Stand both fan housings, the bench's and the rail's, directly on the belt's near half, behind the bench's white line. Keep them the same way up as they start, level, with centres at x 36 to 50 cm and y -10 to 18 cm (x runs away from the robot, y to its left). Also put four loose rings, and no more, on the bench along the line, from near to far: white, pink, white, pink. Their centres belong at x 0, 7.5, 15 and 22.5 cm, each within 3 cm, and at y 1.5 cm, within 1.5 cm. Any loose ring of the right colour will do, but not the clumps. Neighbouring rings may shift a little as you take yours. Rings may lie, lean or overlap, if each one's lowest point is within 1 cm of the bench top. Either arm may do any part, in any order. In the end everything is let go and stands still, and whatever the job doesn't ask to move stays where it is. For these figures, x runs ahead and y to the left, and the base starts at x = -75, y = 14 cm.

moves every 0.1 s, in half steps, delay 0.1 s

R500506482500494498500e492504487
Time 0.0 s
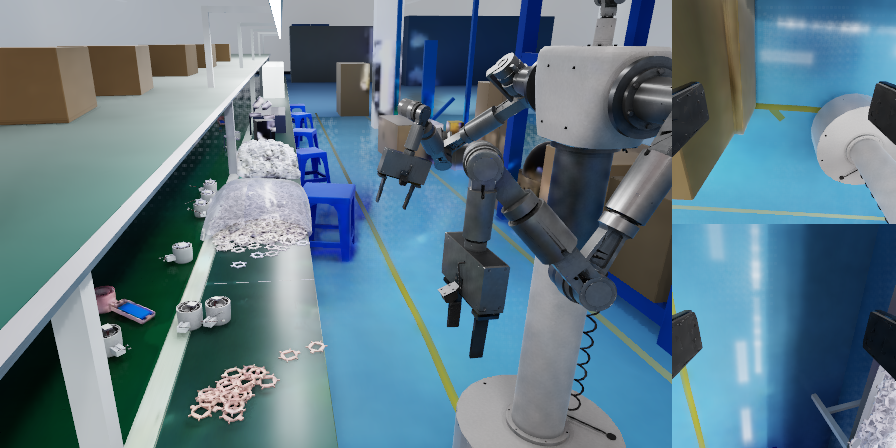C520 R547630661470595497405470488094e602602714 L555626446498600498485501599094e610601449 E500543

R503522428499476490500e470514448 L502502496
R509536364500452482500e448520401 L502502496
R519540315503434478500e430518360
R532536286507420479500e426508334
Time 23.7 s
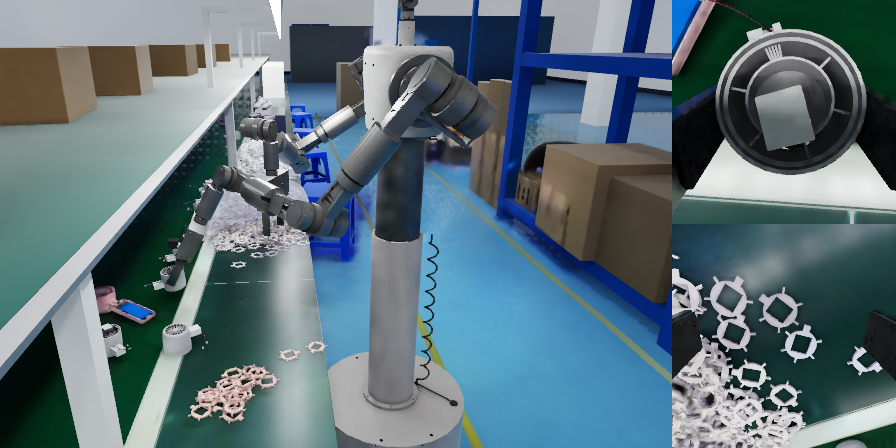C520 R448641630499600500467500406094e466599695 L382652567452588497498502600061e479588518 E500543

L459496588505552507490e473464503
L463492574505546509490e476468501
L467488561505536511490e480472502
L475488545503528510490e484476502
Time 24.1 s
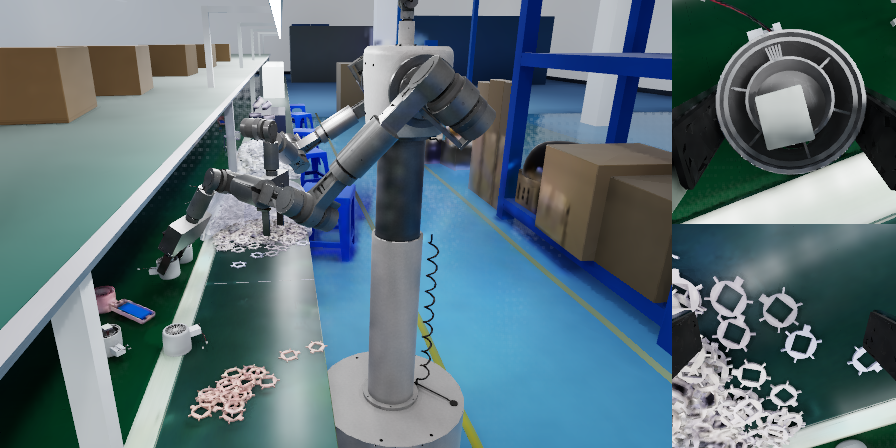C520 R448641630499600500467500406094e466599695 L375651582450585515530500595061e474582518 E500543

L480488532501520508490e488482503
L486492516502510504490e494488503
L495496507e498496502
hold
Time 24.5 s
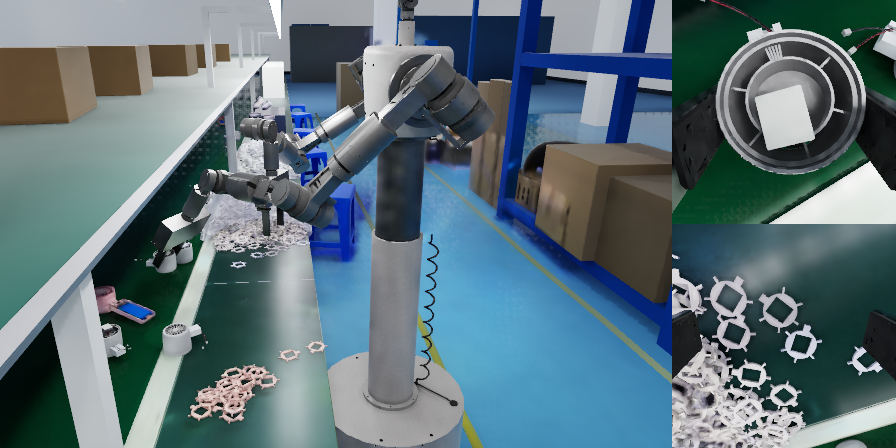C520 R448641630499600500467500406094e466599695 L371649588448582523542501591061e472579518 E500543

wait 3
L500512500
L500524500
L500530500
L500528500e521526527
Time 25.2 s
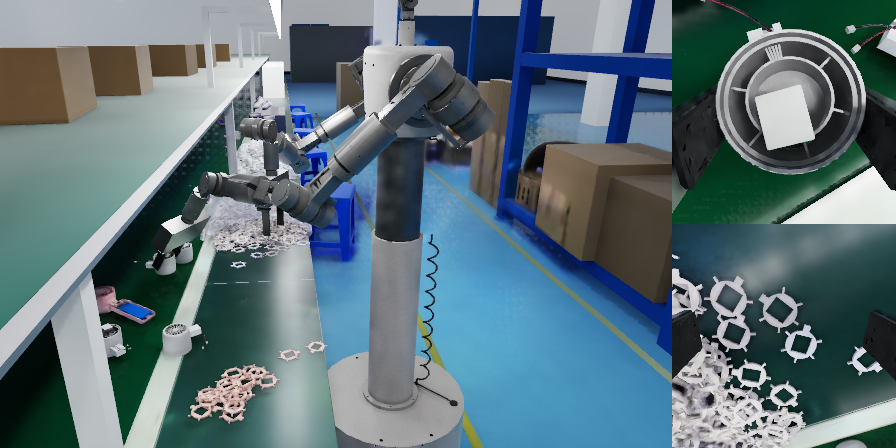C520 R448641630499600500467500406094e466599695 L371651588448582523541501591061e472580519 E500543

L500528500e523528529
L504526502
L502514502
L500510500
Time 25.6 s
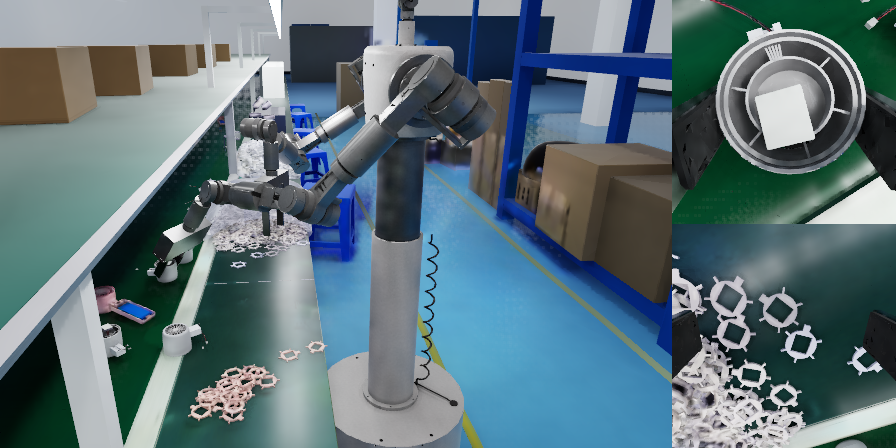C520 R448641630499600500467500406094e466599695 L371657588448582523542501591061e475583523 E500543

L500506500500500500520
L500502500500500500520
L500500500500500500508
hold
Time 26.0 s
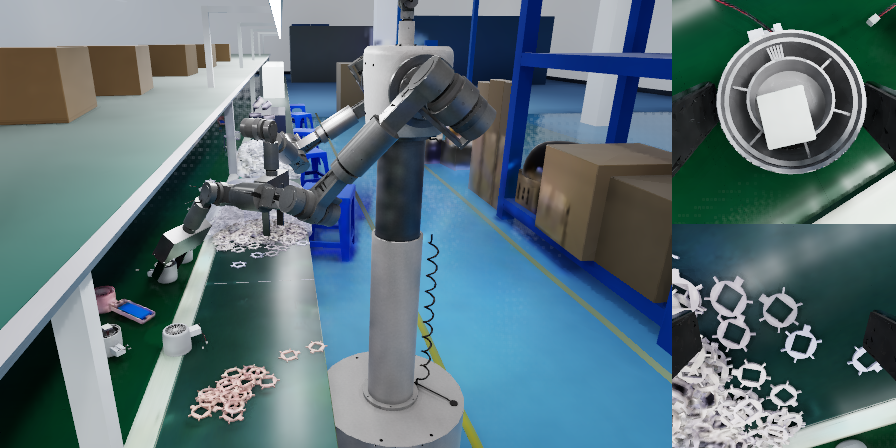C520 R448641630499600500467500406094e466599695 L371658589448582523542501591080e475583523 E500543

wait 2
L500458500
L500416500
L503426488e496498481
L509450479e505508478
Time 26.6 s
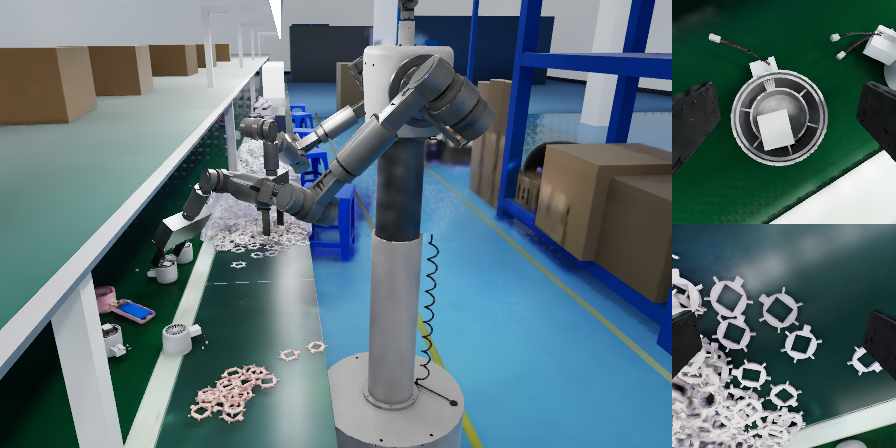C520 R448641630499600500467500406094e466599695 L371646590447582524543501590080e474582521 E500543

L506478485
L501496494
hold
hold
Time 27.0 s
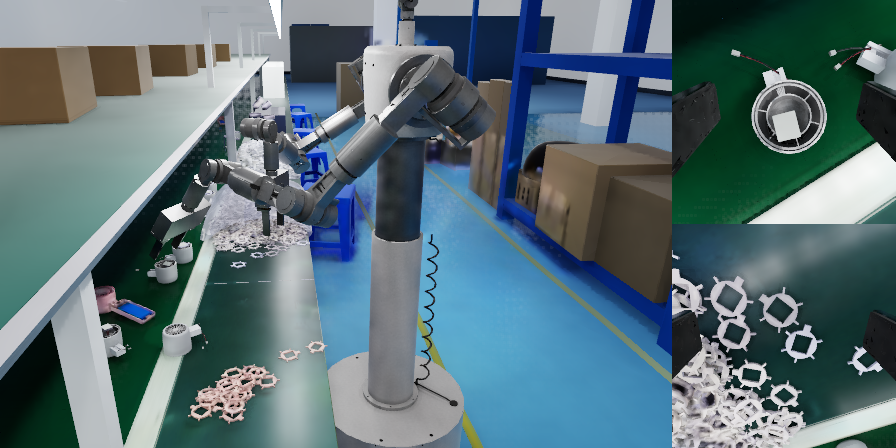C520 R448641630499600500467500406094e466599695 L372641588447582524542501591080e475583519 E500543

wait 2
L502502504502502500500e502504498
L503504512508508503500e513516495
L504506519513514508500e525534491
L502504520519518512500e536546488
L497498512522518517500e546554487
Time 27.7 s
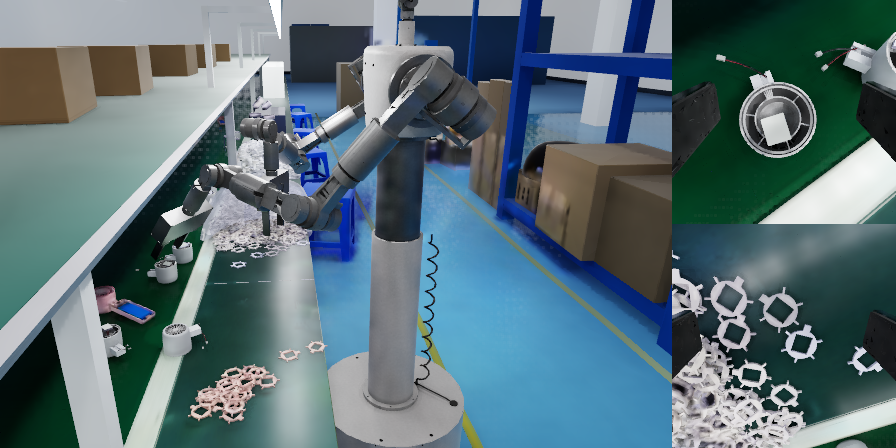C520 R448641630499600500467500406094e466599695 L372642590447578534550497587080e478588517 E500543

L491494495522514523500e554560486
L485490474519510528500e560562483
L483486452516504532500e566560484
L482486431512498534500e566556486
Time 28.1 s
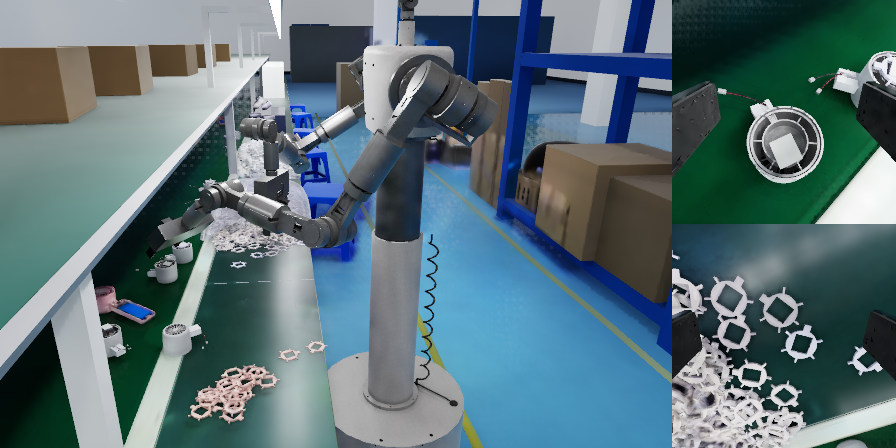C520 R448641630499600500467500406094e466599695 L369640588438560550560496580080e490600514 E500543

L483488420506496531500e562546487
L487490418503492527500e553536490
L492492431500492520500e541528493
L499498458499496512500e525516497
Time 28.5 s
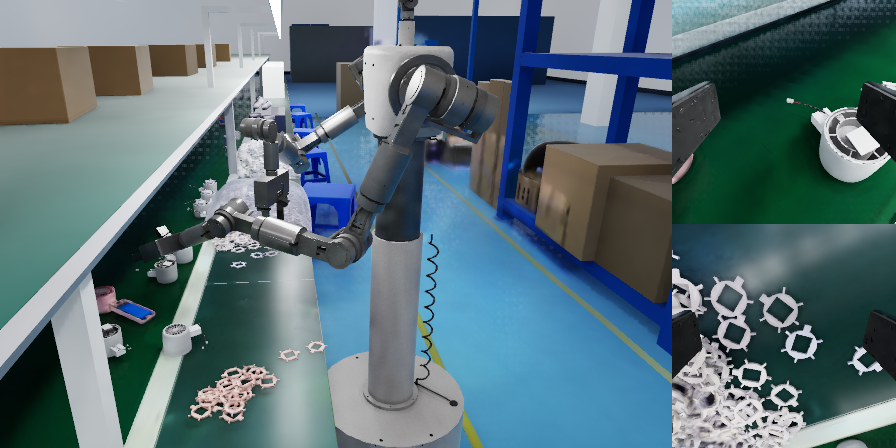C520 R448641630499600500467500406094e466599695 L366637570424542549557507582080e502610511 E500543

L500500486e510506499
hold
hold
hold
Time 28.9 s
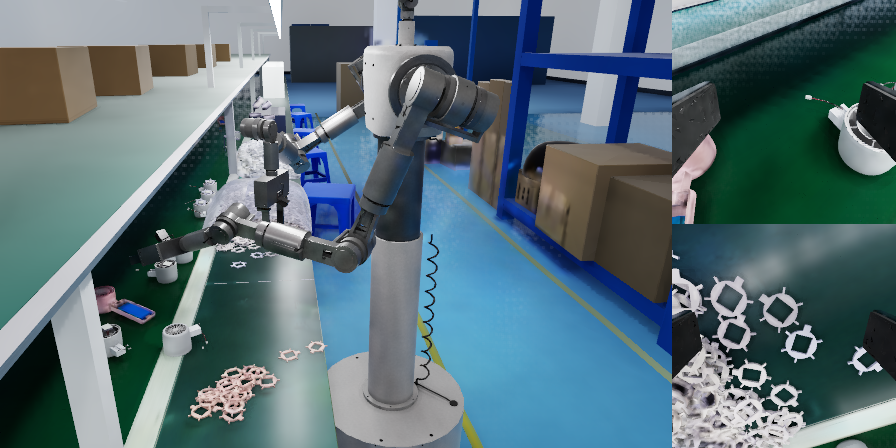C520 R448641630499600500467500406094e466599695 L366636568422540549556508582080e505611511 E500543

hold
L502498502e504502504
L505490509505500507500e511508505
L508478515511500513500e522514505
L512470516514500518500e530518503
L515460510516498522500e538520504
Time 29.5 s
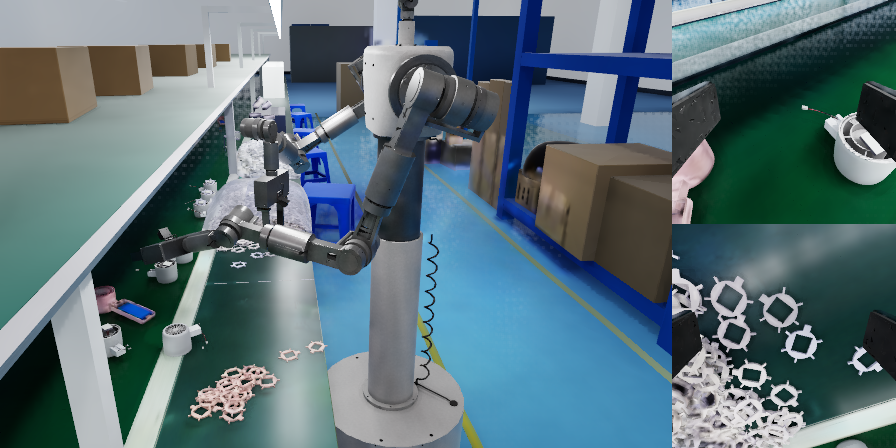C520 R448641630499600500467500406094e466599695 L367633569420532551555508583080e508613512 E500543

L518454498519494526500e548524506
L522450482521486529500e556526506
L525452459523478527500e562528507
L528458435519472526500e565526510
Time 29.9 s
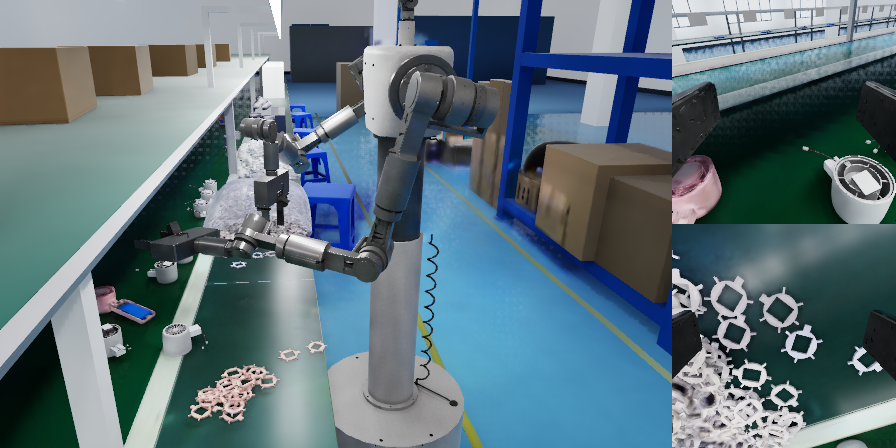C520 R448641630499600500467500406094e466599695 L371622567412507547547507588080e518618513 E500543

L532472411520464522500e569524510
L541490390516458516500e573522511
L549510375511452507500e575520513
L556534366514450500500e573516511
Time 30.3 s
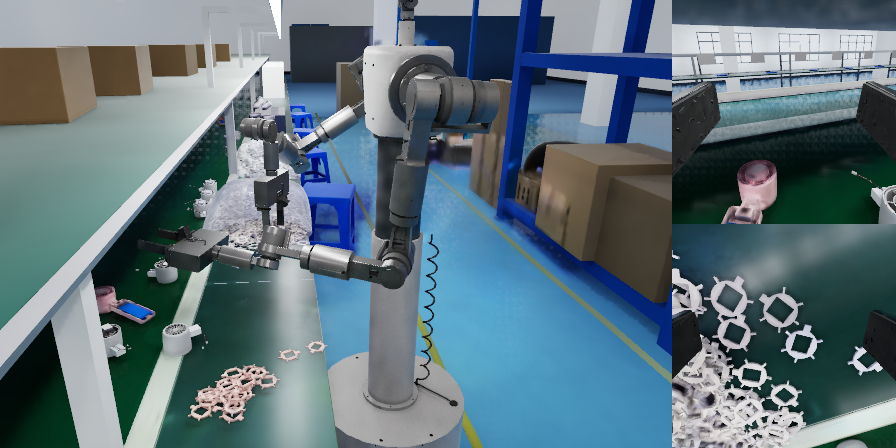C520 R448641630499600500467500406094e466599695 L378616546403488520519503598080e533623515 E500543

L566554365511450493500e571512510
L573566372506452487500e568510508
L580578384506456481500e564506507
L582584401505462476500e557504509
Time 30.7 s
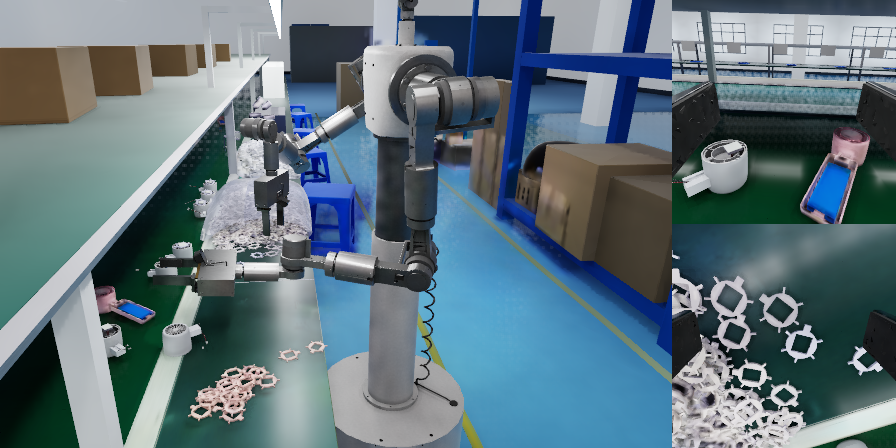C520 R448641630499600500467500406094e466599695 L393627518402494482482497598080e548626517 E500543

L576578418503468476500e549502508
L565566439502476480500e538502504
L551550460504484484500e530500503
L531530477501490490500e518500502
